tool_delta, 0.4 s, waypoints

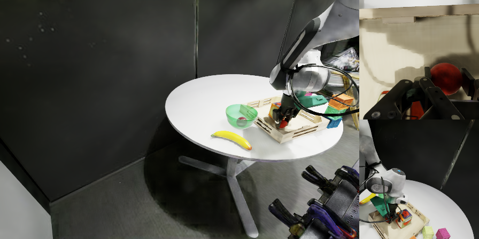R 479 514 689, -1 100 0, -96 -1 -27, 45. Camera 542, -2 56 83, 100 4 0

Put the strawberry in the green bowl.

R495511416500500493480
